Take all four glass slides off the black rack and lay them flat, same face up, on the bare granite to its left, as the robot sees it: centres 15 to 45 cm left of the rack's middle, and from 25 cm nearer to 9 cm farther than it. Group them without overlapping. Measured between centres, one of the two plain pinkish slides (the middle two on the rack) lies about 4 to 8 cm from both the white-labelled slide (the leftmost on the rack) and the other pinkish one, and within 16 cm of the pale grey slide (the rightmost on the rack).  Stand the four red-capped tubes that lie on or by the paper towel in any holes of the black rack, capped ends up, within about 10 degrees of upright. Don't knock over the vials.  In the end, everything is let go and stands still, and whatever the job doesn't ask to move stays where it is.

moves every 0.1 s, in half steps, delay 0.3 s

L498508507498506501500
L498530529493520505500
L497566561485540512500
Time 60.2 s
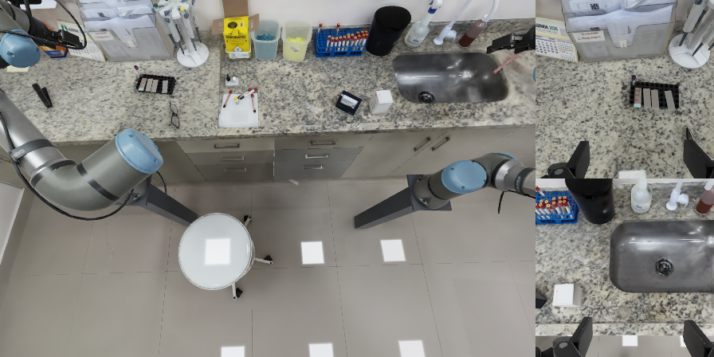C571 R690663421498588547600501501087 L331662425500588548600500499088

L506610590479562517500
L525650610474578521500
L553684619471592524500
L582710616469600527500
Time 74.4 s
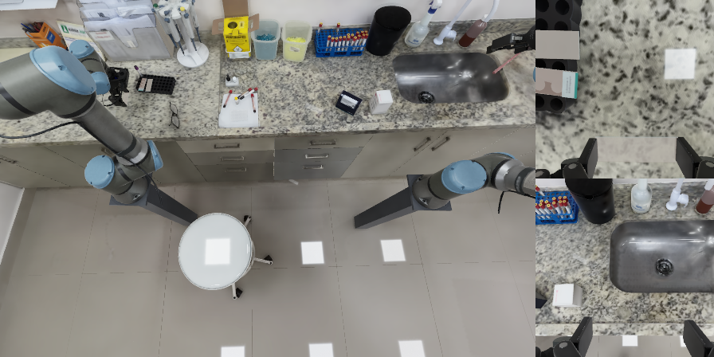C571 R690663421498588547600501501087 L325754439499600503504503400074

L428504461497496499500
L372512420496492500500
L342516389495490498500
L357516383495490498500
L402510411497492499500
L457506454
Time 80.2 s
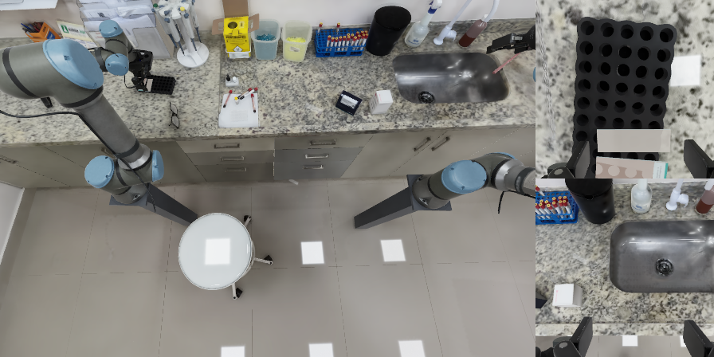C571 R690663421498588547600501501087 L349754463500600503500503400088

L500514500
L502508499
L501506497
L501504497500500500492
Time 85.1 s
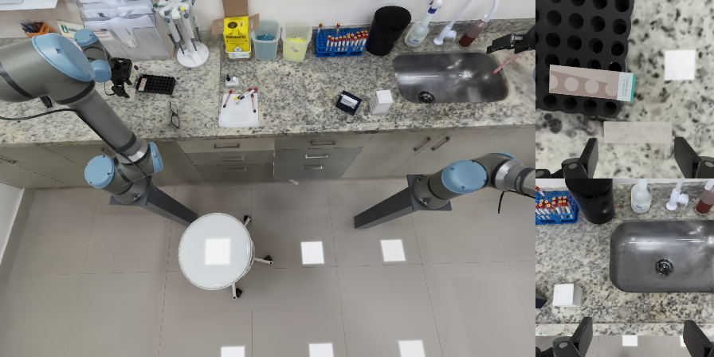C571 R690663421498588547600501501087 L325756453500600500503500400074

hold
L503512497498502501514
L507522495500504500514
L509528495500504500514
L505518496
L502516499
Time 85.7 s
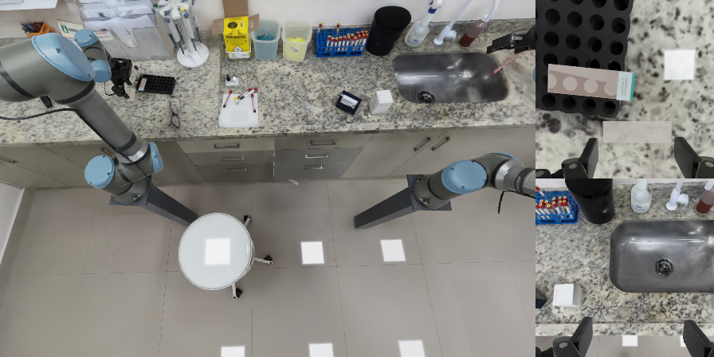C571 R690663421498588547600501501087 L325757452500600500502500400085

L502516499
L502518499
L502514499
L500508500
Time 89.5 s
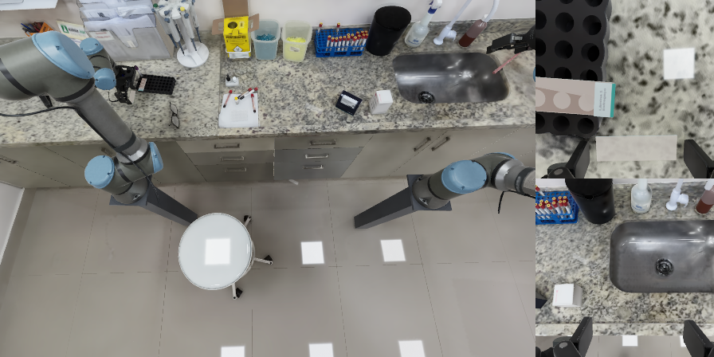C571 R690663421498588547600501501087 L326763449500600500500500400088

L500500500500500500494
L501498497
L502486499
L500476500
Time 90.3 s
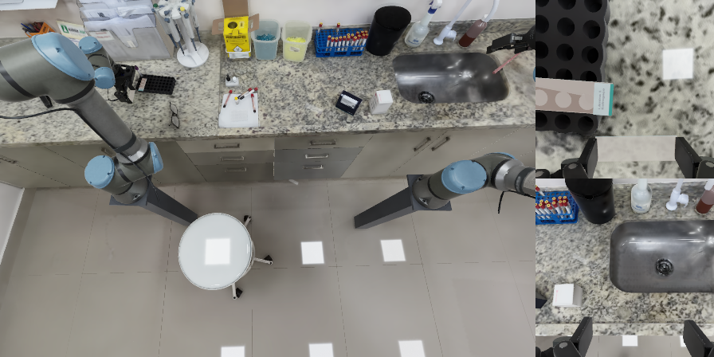C571 R690663421498588547600501501087 L327759449500600500500500400074

hold
hold
hold
hold
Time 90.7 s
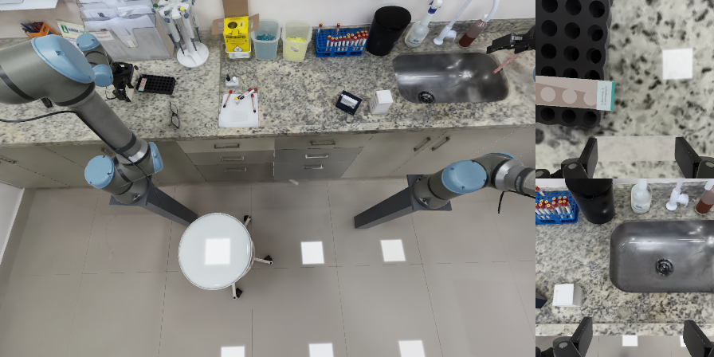C571 R690663421498588547600501501087 L327757449500600500500500400074

L485498495
L444496476500498500500
L393496449500494500500
L353498417500490500500
L338498394500488500500
L341498378500488500500
L362498379500488500500
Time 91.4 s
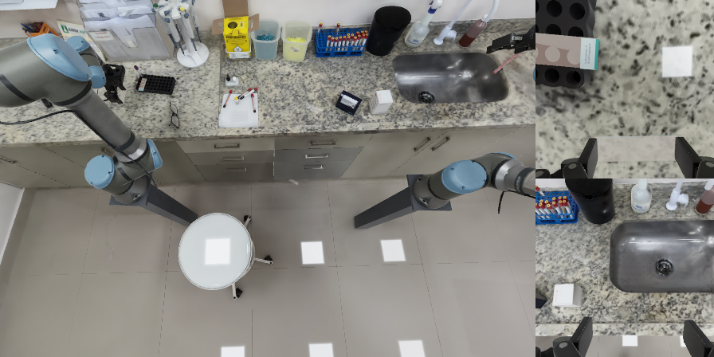C571 R690663421498588547600501501087 L311757441500600500503500400074

L395502392500490500500
L436502428
L472502466
L495500491
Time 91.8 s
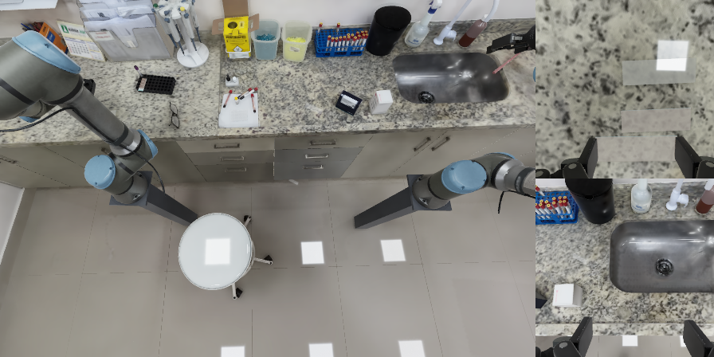C571 R690663421498588547600501501087 L285757420500600500511500401074

hold
hold
hold
hold
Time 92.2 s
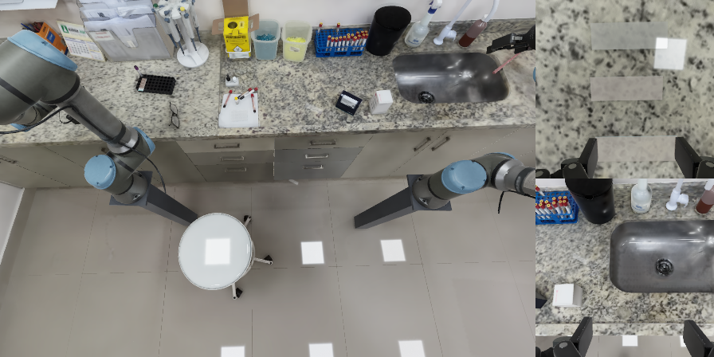C571 R690663421498588547600501501087 L282757416500600500512500401074

L500508506
L501514513
L499520515
L499518515
L498514511
L499514509
L497514503
L498512501
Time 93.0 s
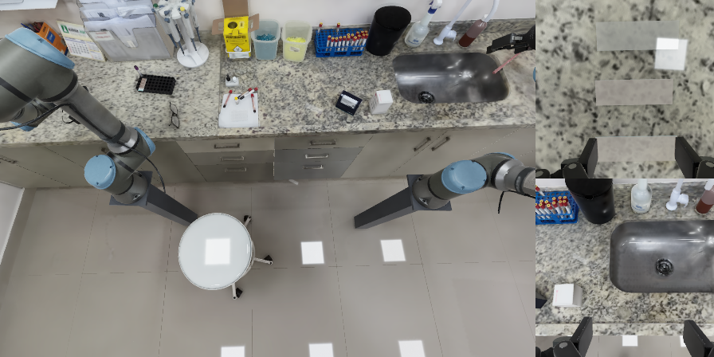C571 R690663421498588547600501501087 L282760419500600500511500401074

L500510500
L500508500
L500508500
L500506500
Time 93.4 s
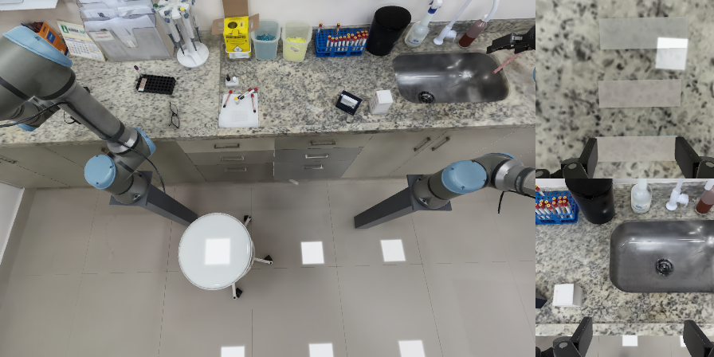C571 R690663421498588547600501501087 L282762419500600500511500401074

L500504500500500500514
L500502500500500500514
L500500500500500500514
hold
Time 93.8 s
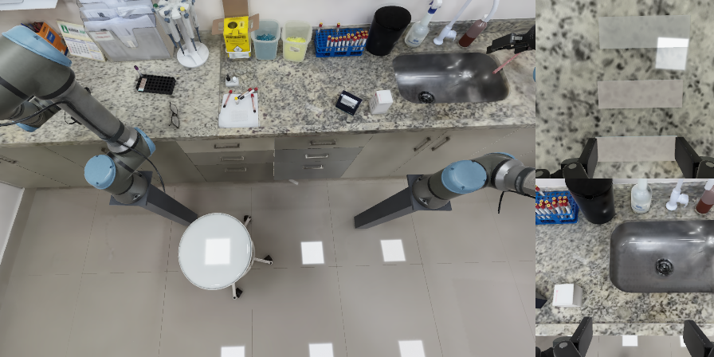C571 R690663421498588547600501501087 L282763419500600500511500401074

L500488500
L500474500
L498464501
L498474501
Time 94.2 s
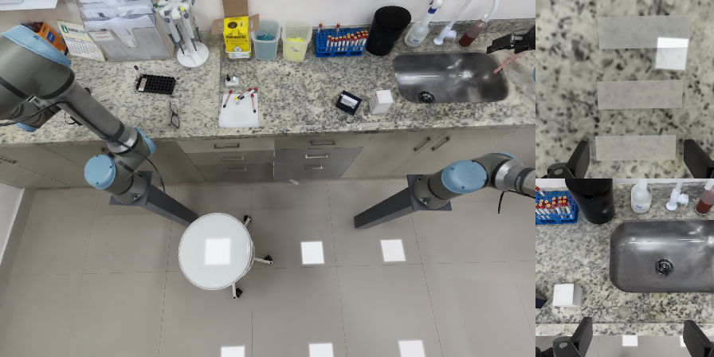C571 R690663421498588547600501501087 L282763419500600500511500401088

L498486501
L498496501
hold
hold
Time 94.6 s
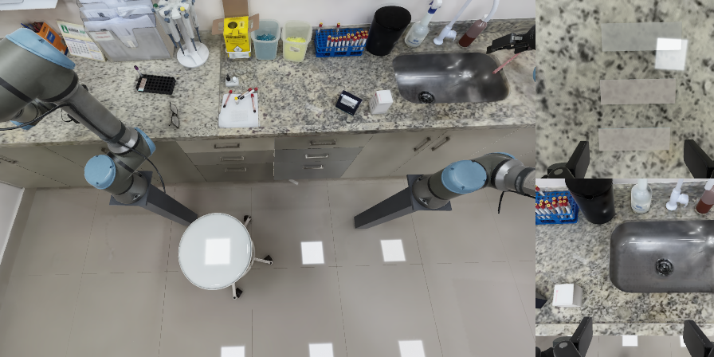C571 R690663421498588547600501501087 L282758419500600500511500401088

hold
L509496512
L536492544500504500500
L579486585500510500500
L626480619499514498500
L666476634499518498500
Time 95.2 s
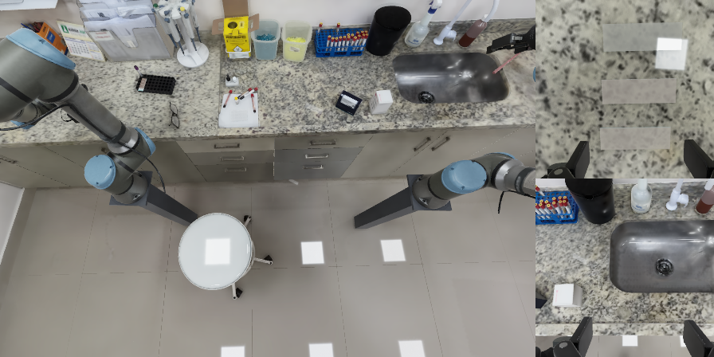C571 R690663421498588547600501501087 L284757421500600500511500401088

L696474633498518501500
L711476617498518501500
L703478590498516501500
L670482560500514500500
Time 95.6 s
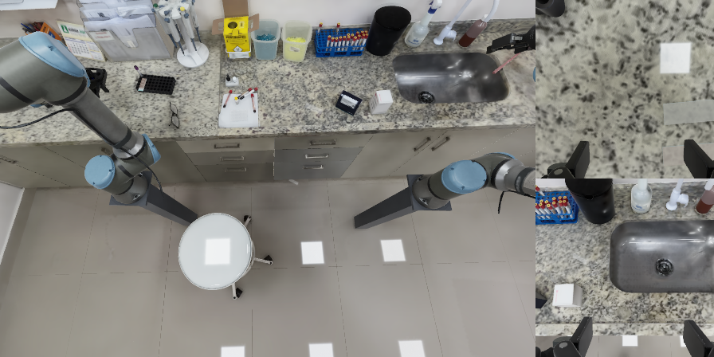C571 R690663421498588547600501501087 L310753444500600500501500400088

L615488533500510500500
L554496512
L514500503
hold
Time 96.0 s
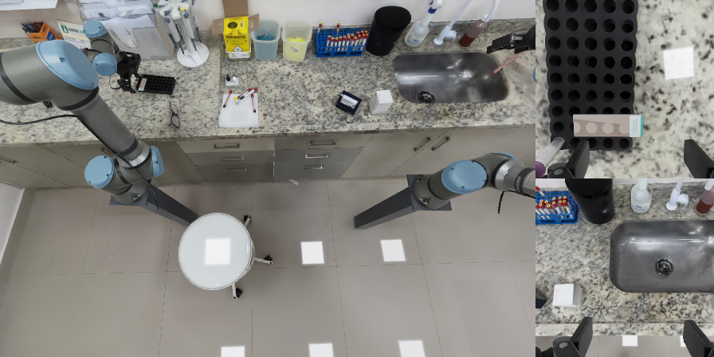C571 R690663421498588547600501501087 L342749457500600500492500400088

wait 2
L499510509502498499500
L500516517
L499522526504500500500
L499522526504502500500
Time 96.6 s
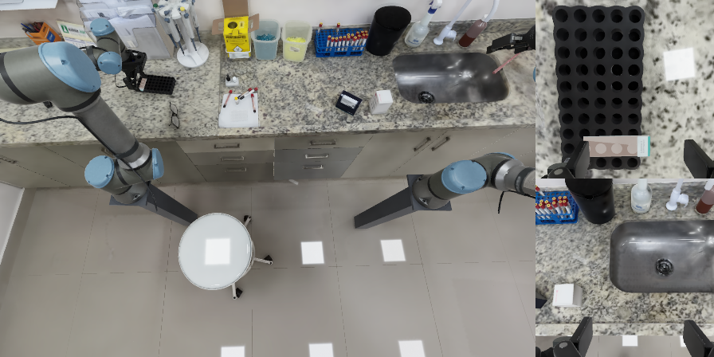C571 R690663421498588547600501501087 L344749458500600500491500400088

L499522526
L500516517
L502514510
L501516502
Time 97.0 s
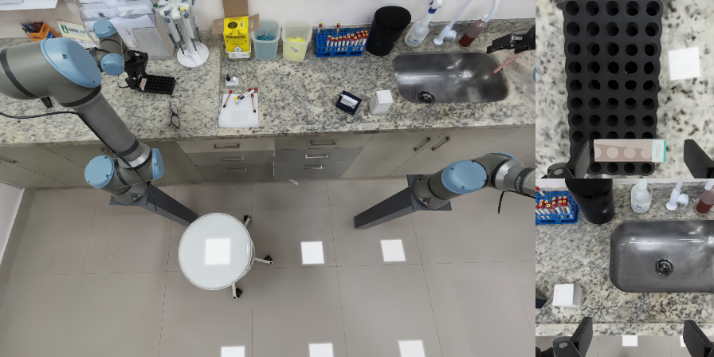C571 R690663421498588547600501501087 L343753462500600503491503400088

L501516502
L501514497
L501510497
L501508497
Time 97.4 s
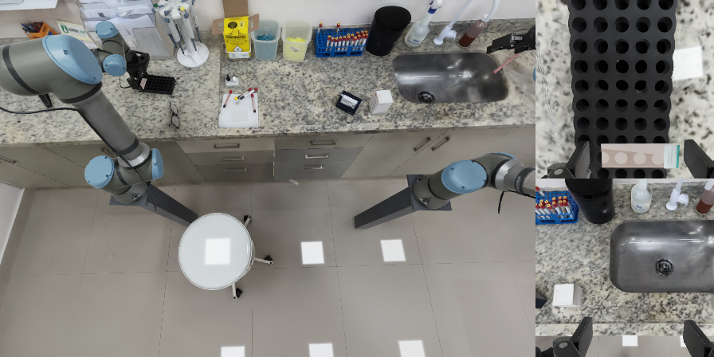C571 R690663421498588547600501501087 L343756464500600503491503400088

L500504500502500499492
L500502500502500499492
L499502498502500499486
L500500500500500500493
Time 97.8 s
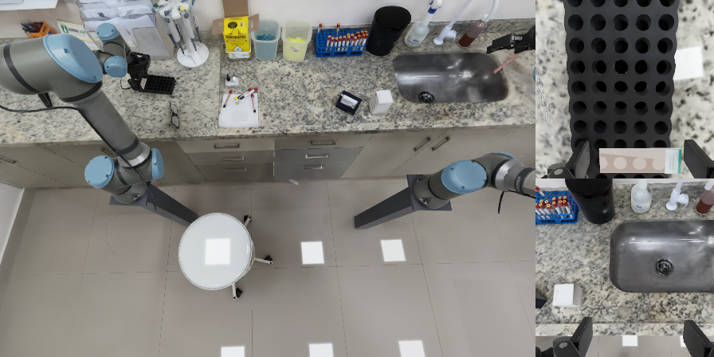C571 R690663421498588547600501501087 L343757464500600503491503400088

L500500500500500500494
hold
L501494497
L501484497
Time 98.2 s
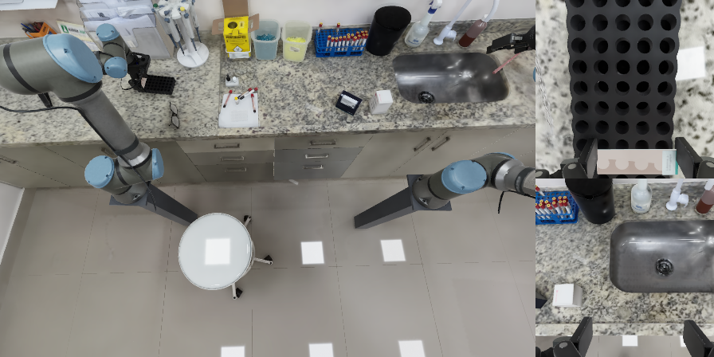C571 R690663421498588547600501501087 L343757464500600504491504400074

L500478489
L501474485
L500474477
L501476474
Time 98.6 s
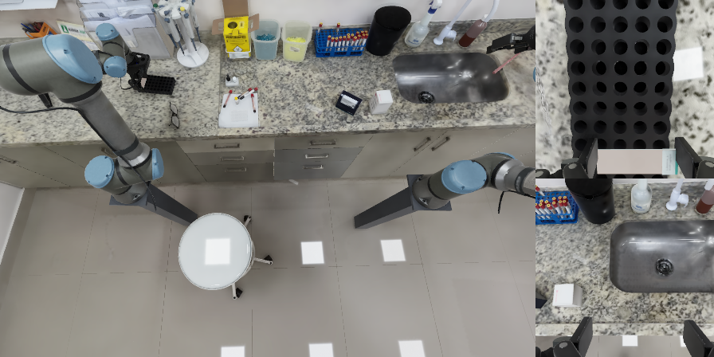C571 R690663421498588547600501501087 L344755463500600503491503400074

L499476475
L501482480
L501488491
L501496497
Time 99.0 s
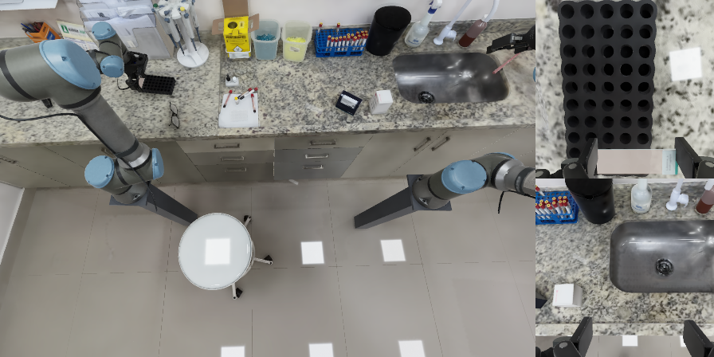C571 R690663421498588547600501501087 L344751458500600503491503400074

hold
hold
hold
hold
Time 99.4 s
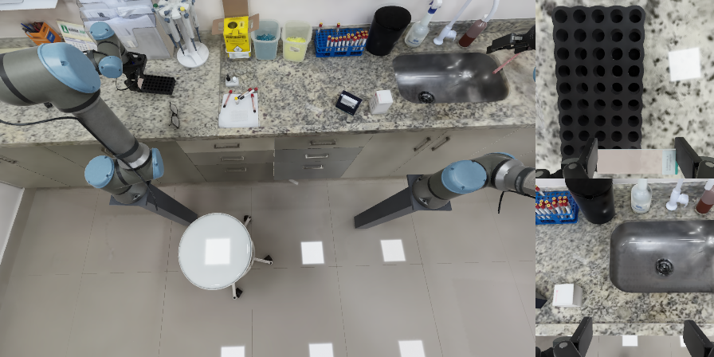C571 R690663421498588547600501501087 L344750457500600503491503400074

L485498499
L448504492500496500500
L396510479498492501500
L348516461498488501500
L315520441498488501500
L298522418498486501500
L297524399497484499500
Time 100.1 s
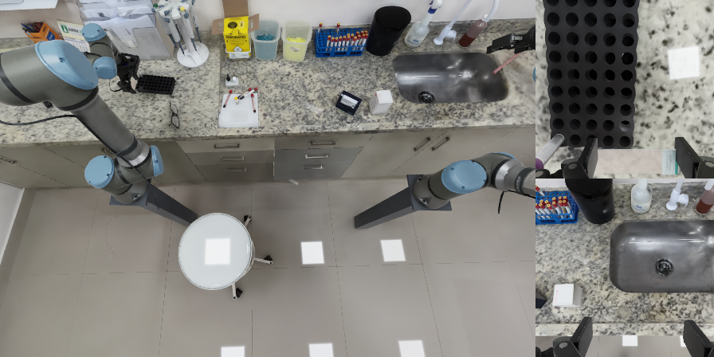C571 R690663421498588547600501501087 L329751454500600502495502400074

L309522386497484499500
L333522381497484499500
L365518386498488501500
L400514405498490501500
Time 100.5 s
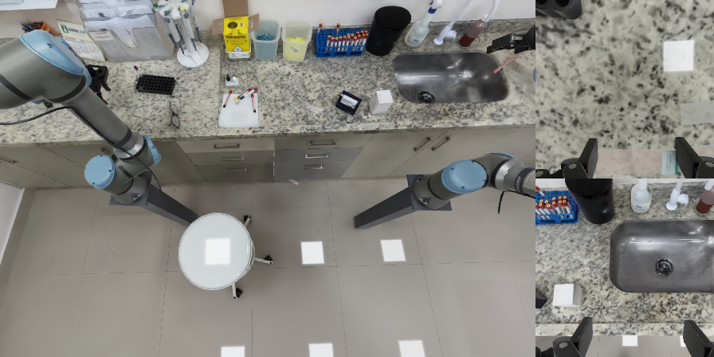C571 R690663421498588547600501501087 L293756437500600501505501400074

L437508436500494500500
L472504472
L493502492
hold
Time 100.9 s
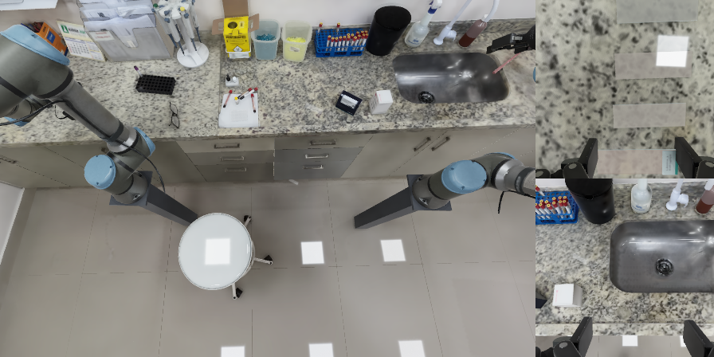C571 R690663421498588547600501501087 L273758420500600500511500401074

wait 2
L500508500
L500516500
L500522500
L500520500
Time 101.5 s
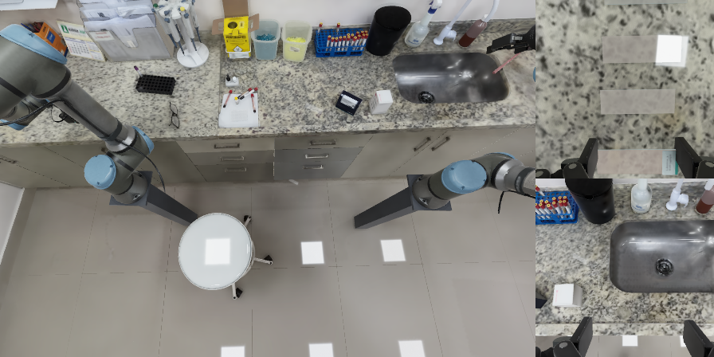C571 R690663421498588547600501501087 L272759419500600500512500401074

L500516500
L502512499
L502508499
L502506499
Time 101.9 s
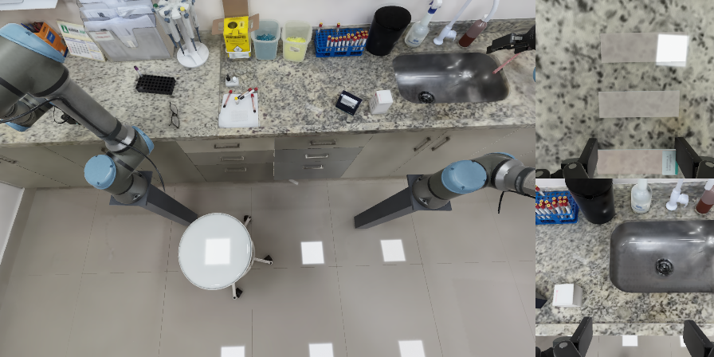C571 R690663421498588547600501501087 L271762419500600500512500401074

L500502500500500500514
L500502500500500500514
L500500500500500500514
hold
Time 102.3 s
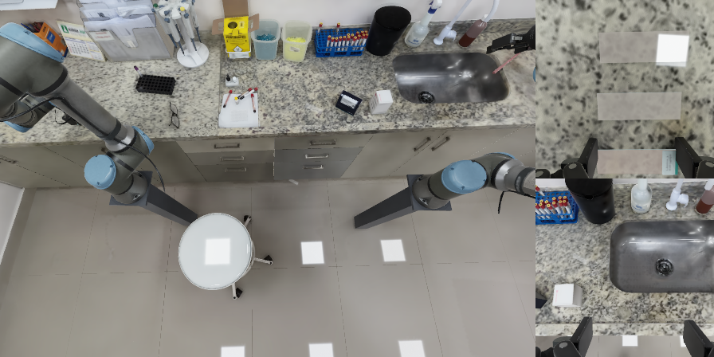C571 R690663421498588547600501501087 L272763419500600500512500401074

L500488500
L500476500
L498464501
L498470501
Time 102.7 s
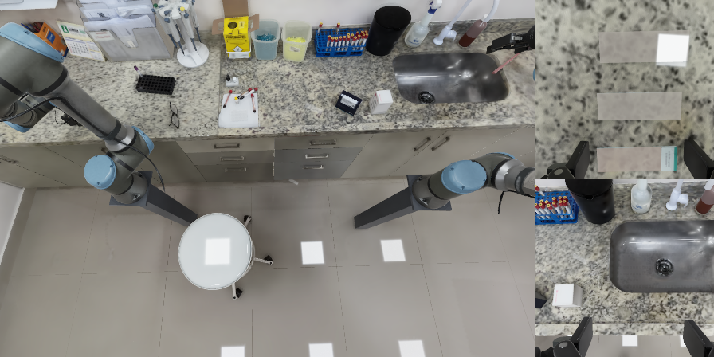C571 R690663421498588547600501501087 L272763419500600500512500401088

L499470503500500500460
L499468503500500500460
L499462503500500500460
L498464501501500502460
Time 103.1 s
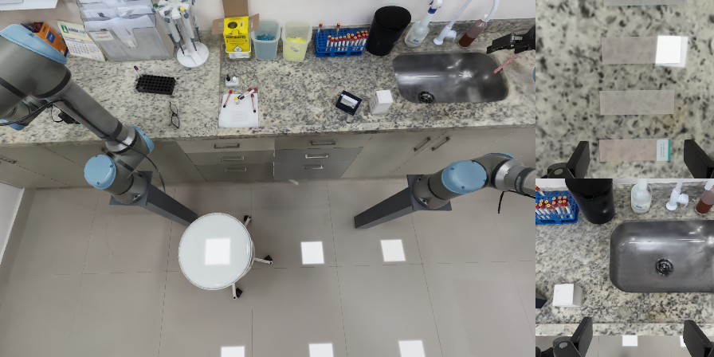C571 R690663421498588547600501501087 L272758418500600500512500401088

L498468501501500502471
L498480501501500502481
L498490501500500500492
hold
